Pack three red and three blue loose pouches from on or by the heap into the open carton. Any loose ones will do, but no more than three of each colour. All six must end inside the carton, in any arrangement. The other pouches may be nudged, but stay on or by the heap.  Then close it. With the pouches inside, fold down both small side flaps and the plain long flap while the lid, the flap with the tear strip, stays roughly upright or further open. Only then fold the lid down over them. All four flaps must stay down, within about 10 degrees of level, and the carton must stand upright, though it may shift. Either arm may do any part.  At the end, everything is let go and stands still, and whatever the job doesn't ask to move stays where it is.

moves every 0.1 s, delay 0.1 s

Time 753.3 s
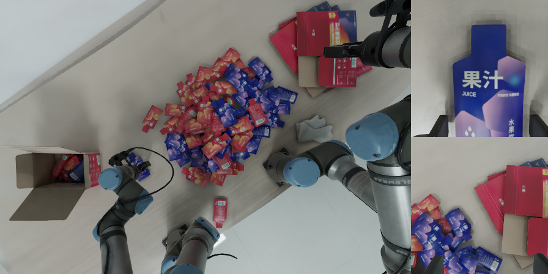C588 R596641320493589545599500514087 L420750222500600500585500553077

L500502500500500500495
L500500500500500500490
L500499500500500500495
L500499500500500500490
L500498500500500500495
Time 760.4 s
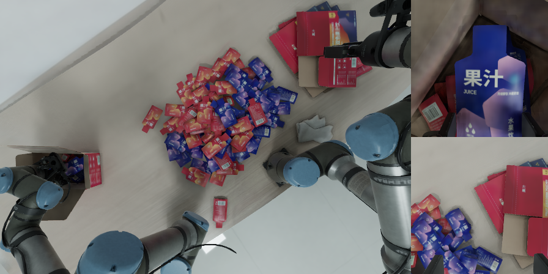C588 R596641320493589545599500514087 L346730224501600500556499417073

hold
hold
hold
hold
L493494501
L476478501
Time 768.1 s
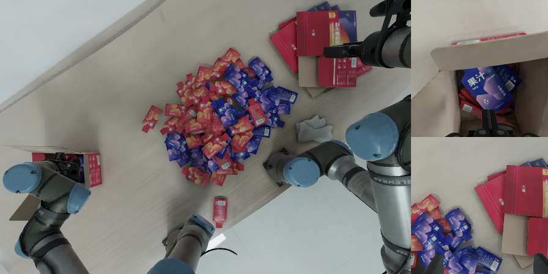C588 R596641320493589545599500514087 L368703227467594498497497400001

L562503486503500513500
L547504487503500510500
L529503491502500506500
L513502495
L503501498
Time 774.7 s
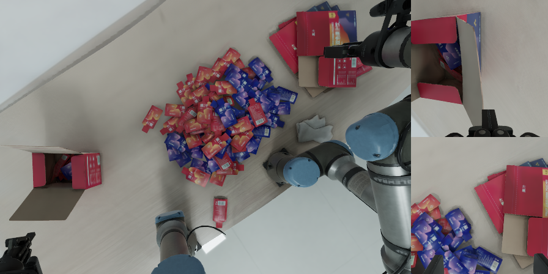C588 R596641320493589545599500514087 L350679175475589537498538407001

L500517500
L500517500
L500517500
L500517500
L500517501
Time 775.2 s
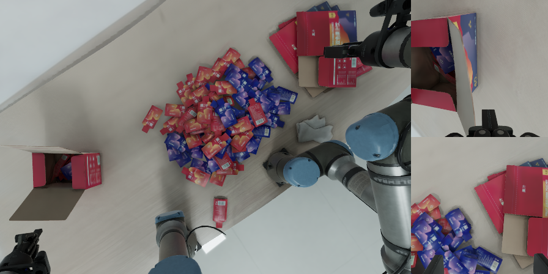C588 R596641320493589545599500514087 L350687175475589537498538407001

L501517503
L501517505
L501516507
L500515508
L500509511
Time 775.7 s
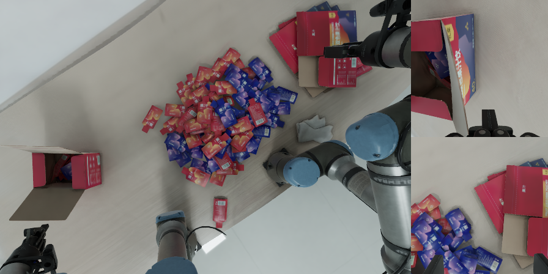C588 R596641320493589545599500514087 L351694177475589537498538407001

L500504513
L501497515
L500493514
L500491514
L500491513
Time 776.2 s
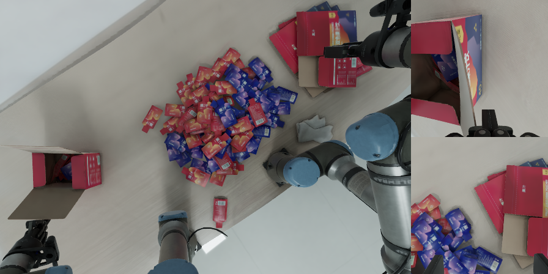C588 R596641320493589545599500514087 L351693183475589537498538407001

L500491514
L500491513
L500492514
L500492514
L500492515
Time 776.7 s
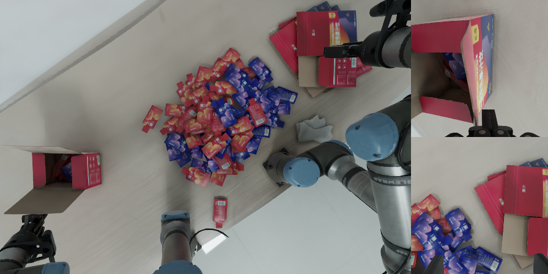C588 R596641320493589545599500514087 L351689189475589537498538407001

L501493515
L501494515
L500494515500500501500
L499494515500499502500
L500495515500499503500
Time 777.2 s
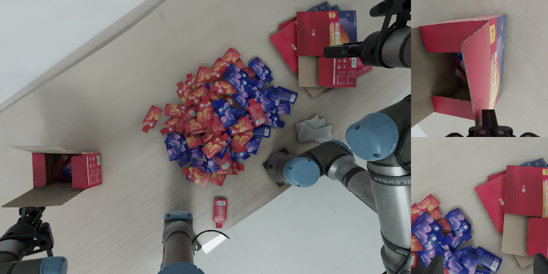C588 R596641320493589545599500514087 L351686196474589537498538407001

L500497516500499503500
L501499516500499503500
L501502516
L501504515500499502500
L500508515499499503500
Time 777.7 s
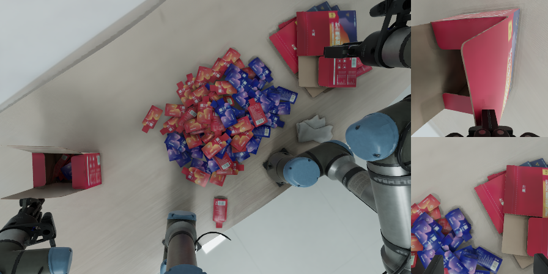C588 R596641320493589545599500514087 L351685203470588536498538407001

L500509514497499504500
L500512512496499503500
L500512511496499503500
L501514510497499502500
L501515509497499502500
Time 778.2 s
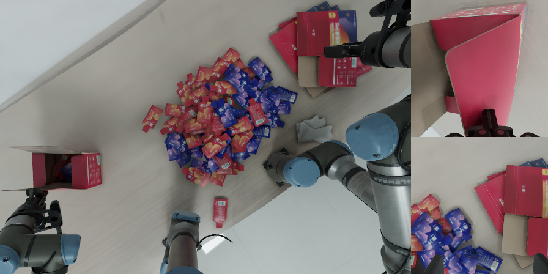C588 R596641320493589545599500514087 L351690209464588532497533406001

L501515508497499502500
L500515508497499503500
L500515509498499503500
L500515508498499502500
L501515508497500502500
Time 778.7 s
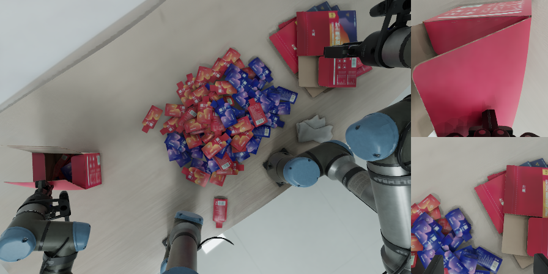C588 R596641320493589545599500514087 L352696213460587528497529404001

L501515508497500502500
L501515509497500503500
L500515508497499503500
L500515508497499503500
L500515508497499502500
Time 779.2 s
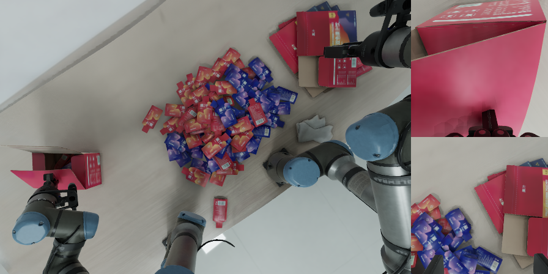C588 R596641320493589545599500514087 L352702217456587523497524403001

L501515509497499502500
L501515509497499502500
L501515508497499503500
L500515508497499502500
L500515508497499502500
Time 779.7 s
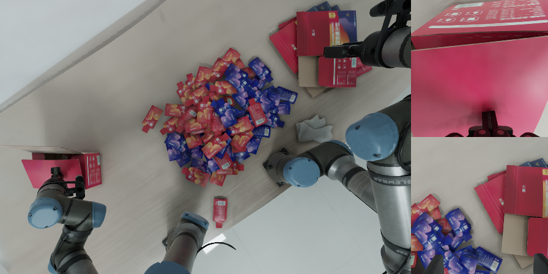C588 R596641320493589545599500514087 L352709220452586519497520402001

L500513508497499502500
L500509506
L501509504
L500509504
L500507503
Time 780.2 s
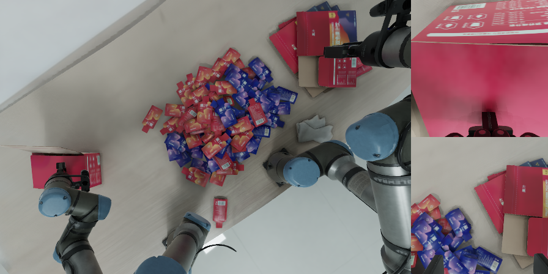C588 R596641320493589545599500514087 L352713223451585516498517402001

L500503502
hold
L500494500
L500489500
L500483500
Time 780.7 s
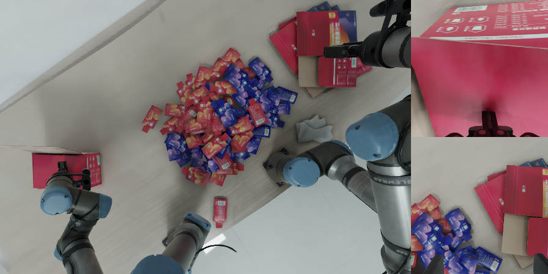C588 R596641320493589545599500514087 L352713224451586516498517402001

L499483500
L499482500
L500483500
L500488500
L500495500
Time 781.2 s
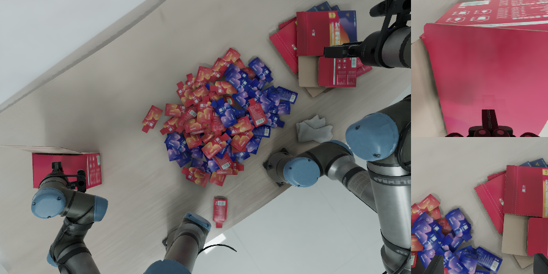C588 R596641320493589545599500514087 L352706224451586516498517402001

hold
hold
L505500505
L519501518497500501500
L540501534493499503500
L560500547490499505500
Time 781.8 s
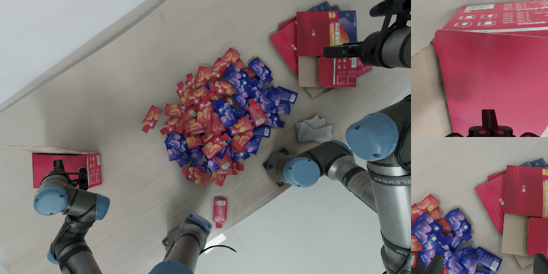C588 R596641320493589545599500514087 L358706229450585513498514401001

L572496552490499508500
L577491551491499511500
L575487544493500513500
L564486534496500512500
L543490521498501509500
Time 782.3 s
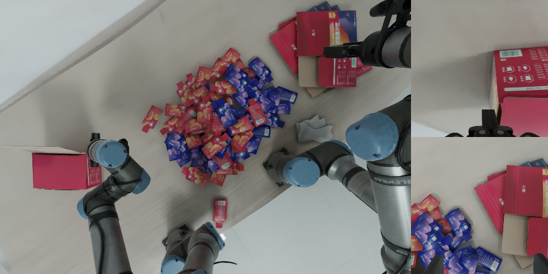C588 R596641320493589545599500514087 L391702250436577502498501400001

L519496509499500504500
L504500502
hold
hold
hold
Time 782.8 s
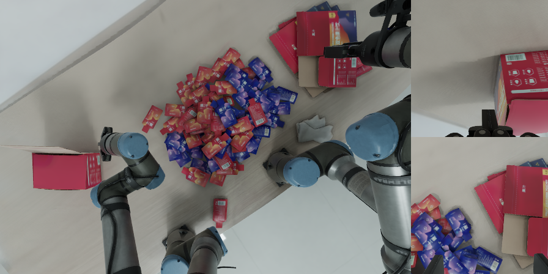C588 R596641320493589545599500514087 L396700252433574501498500400001

L493500501500500501500
L475501504501501505500
L452501506501501510500
L436502504501501514500
L433502499500500514500
L442502494500499513500
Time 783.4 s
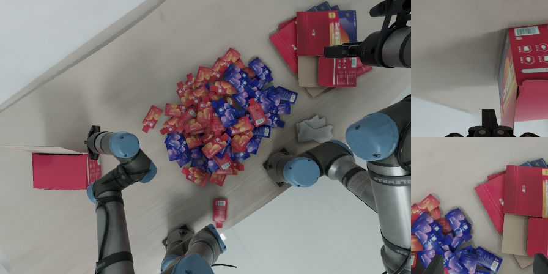C588 R596641320493589545599500514087 L376701254423564503496501400001

L460502494499499509500
L482501496499499505500
L495500499
hold
hold
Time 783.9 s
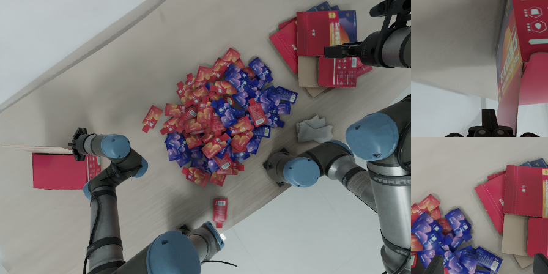C588 R596641320493589545599500514087 L366701252418557502498500400001

hold
L500502495
L499503489
L499505484
L498503484
L499503485
L499503485
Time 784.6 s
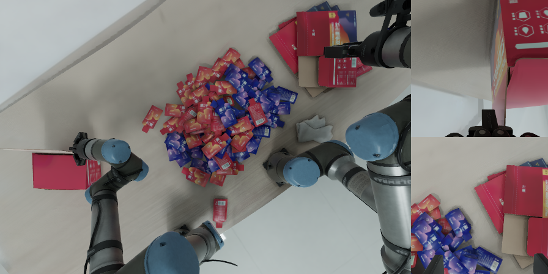C588 R596641320493589545599500514087 L365704247418557502498499400001

L499503485
L498503484
L497503485
L497503485
L496503485
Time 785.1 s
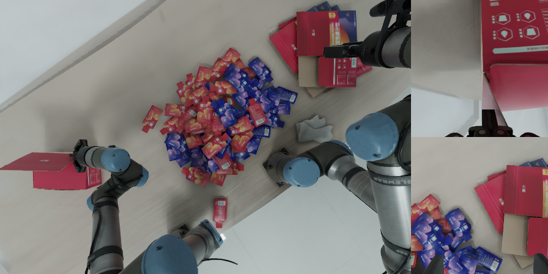C588 R596641320493589545599500514087 L364706240418557502498500400001

L496503485500500499500
L495504486500500497500
L495504486500500496500
L493505486500500496500
L493505486500500496500
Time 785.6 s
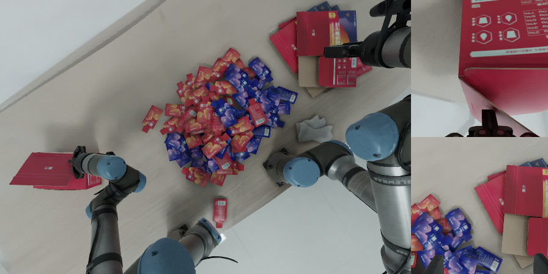C588 R596641320493589545599500514087 L362708234421561502498500400001

L492505487500500496500
L492504488500500495500
L492504488500500496500
L492504488500500496500
L492505487500500496500
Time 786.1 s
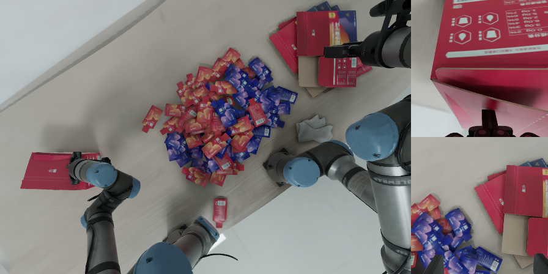C588 R596641320493589545599500514087 L358710228425566501498500400001

L491505488500500495500
L492505488500500495500
L492505488500500496500
L495506492
L497508495
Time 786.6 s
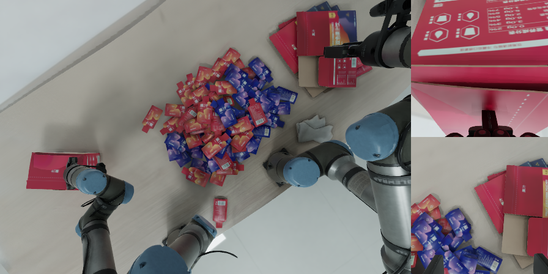C588 R596641320493589545599500514087 L355713223429571501498500400001

L500506499
L500503499
L501496500500500500514
L502490500500500500506
L502485500500500500512
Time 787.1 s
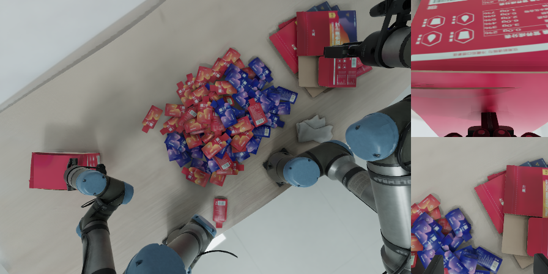C588 R596641320493589545599500514087 L355713223429571501498500400014

L502483500
L502484500501500500517
L503484500501500500511
L503484500500500500526
L503484500500500500516
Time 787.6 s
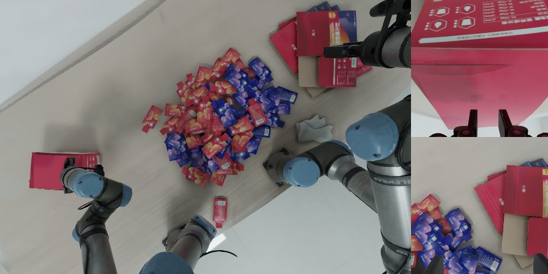C588 R596641320493589545599500514087 L356707223430571502498500400025

L504484500500500500532
L505484500500500500522
L505484500500500500532
L505484500500500501522
L504484500501500501532
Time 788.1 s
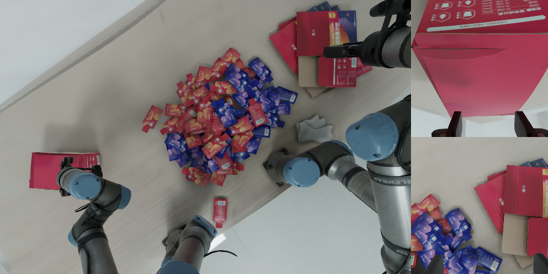C588 R596641320493589545599500514087 L358700223430571501498500400068

L504484500500500500520
L503489499500500500515
L502495500
hold
hold
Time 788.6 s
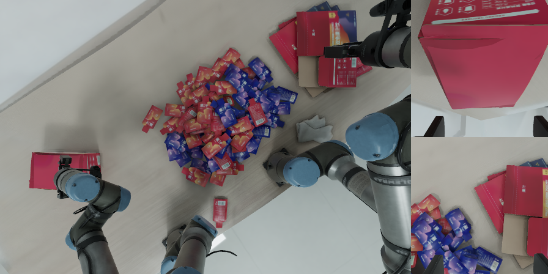C588 R596641320493589545599500514087 L359696223429571501498500400088

hold
hold
hold
hold
hold
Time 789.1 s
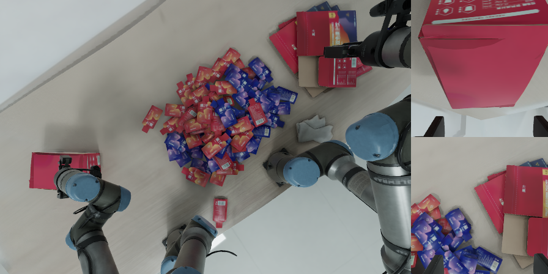C588 R596641320493589545599500514087 L359696223429571501498500400088

hold
hold
hold
hold
hold
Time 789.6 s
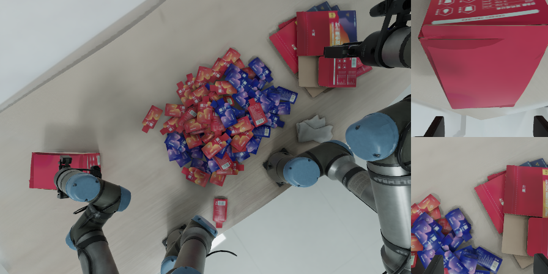C588 R596641320493589545599500514087 L359696223429571501498500400088

hold
hold
hold
hold
hold
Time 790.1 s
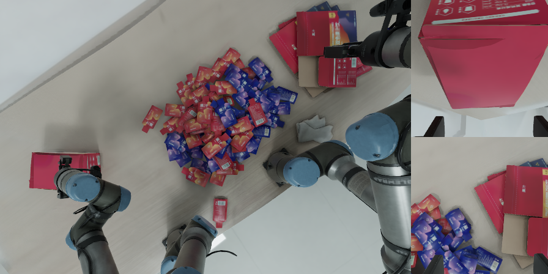C588 R596641320493589545599500514087 L359696223429571501498500400088

done
